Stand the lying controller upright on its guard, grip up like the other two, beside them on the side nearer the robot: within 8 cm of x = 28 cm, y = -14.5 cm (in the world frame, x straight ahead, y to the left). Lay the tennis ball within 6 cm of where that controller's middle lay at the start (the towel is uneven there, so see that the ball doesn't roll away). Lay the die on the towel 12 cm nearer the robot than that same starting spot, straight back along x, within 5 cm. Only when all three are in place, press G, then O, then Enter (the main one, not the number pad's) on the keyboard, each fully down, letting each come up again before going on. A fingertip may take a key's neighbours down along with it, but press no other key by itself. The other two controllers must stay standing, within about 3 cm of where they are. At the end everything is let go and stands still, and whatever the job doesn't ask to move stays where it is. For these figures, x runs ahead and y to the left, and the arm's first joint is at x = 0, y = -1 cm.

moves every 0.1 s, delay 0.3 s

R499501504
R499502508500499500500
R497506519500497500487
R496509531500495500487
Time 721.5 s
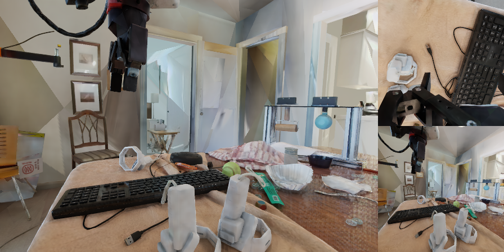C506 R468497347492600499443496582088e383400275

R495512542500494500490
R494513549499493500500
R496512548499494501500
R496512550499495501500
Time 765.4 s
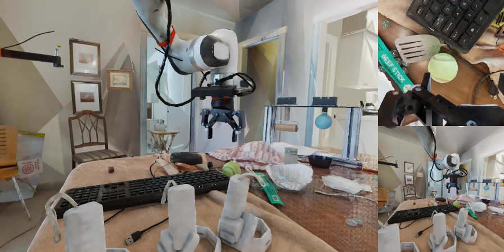C506 R529530418503600503419500558088e443425340

R513510510
R513510510500498500500
R511510509
R508510510
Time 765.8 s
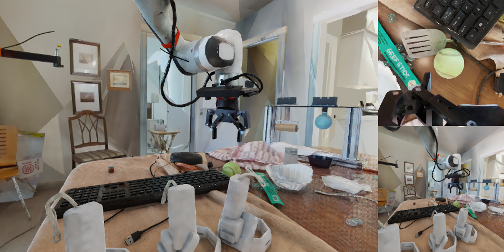C506 R532531419503600504418501557088e445427340

R506510510
R504510510
R504510509
R504509508
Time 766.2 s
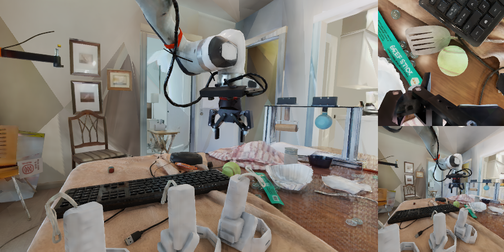C506 R534531419503600504417501556088e447429341

R503507506
R502503503
hold
R500498500
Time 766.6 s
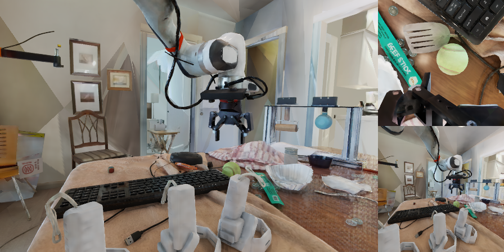C506 R535533421503600503417501556088e448431342

R499497499
R499498499
R498499499
R498499498
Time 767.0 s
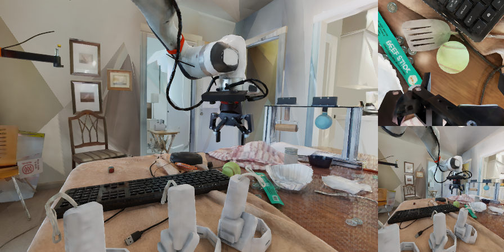C506 R536533421503600504417501556088e448433343

R498499498
R498499498
R498499498
R498499498
R498499498
R498499498
R498499498
R498500498
R498500498
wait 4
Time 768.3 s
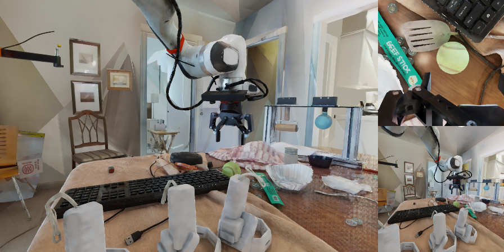C506 R535533421503600503417501556088e448432342

hold
hold
hold
R502505502
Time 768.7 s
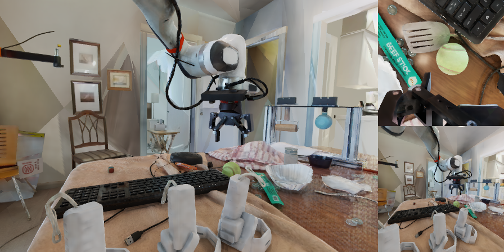C506 R535533421503600503417500556088e448432342

R503510502
R505524502
R509536504
R511546505
R512550506
R511547506
R510541507
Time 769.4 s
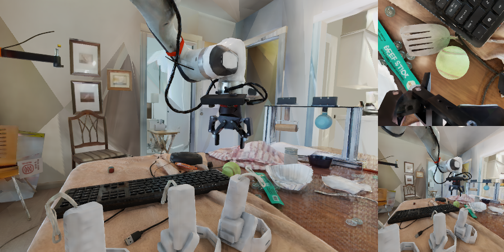C506 R535539420502600503417500556088e449434343

R510534508
R509530508
R510524509
R510519509
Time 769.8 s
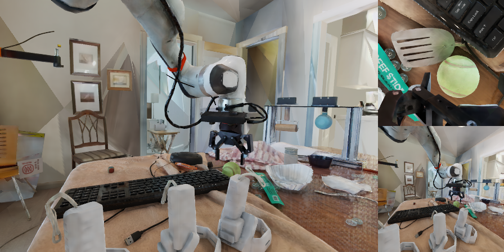C506 R535551419502600503417500556088e451439345

R510513509
R510509508
R510506508
R510506508
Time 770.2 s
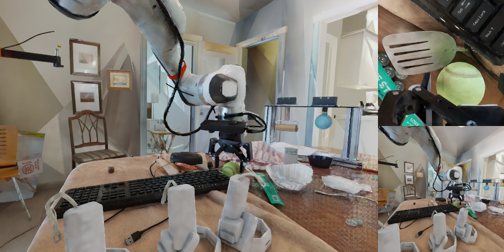C506 R535557419502600502417500556088e452441346

R509506508502500499460
R509506508502499499460
R508506507501499499460
R507504505501500500460
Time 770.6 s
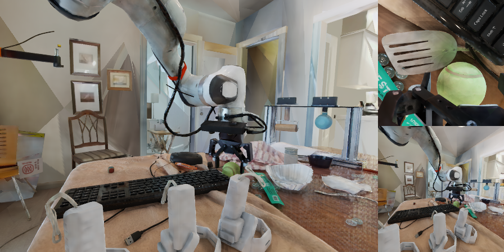C506 R536557420502600503417500556086e452442346

R504502504500500500460
R502502501500500500460
R500502499499500500460
R499502498499500501460
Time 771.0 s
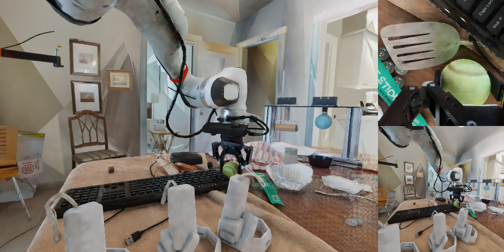C506 R538558422503600505417500555063e453444347

R498502498
R498502498
R498502498
R498502498
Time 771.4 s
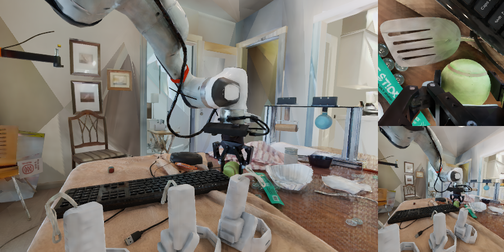C506 R538558422503600505417500555063e454445347

R498495498
R498488498
R498472498
R499456498
R499450498
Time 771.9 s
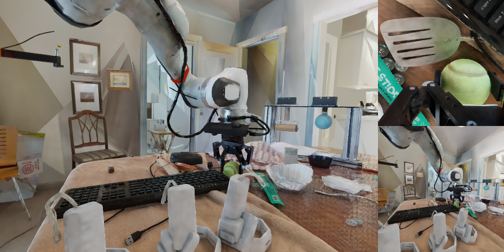C506 R538558422503600504417500555063e454445347

R498450497
R497462496
R497474495
R497483494
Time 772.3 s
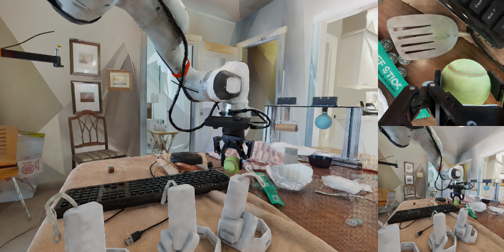C506 R538551423502600504417499555063e453443346

R497487494
R497487494
R497487494
R497488494
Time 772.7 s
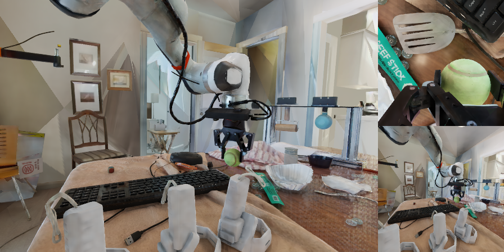C506 R538546423502600505417499555063e452441345

R497490494
R497494494
R497498496
R498501498
R499502500
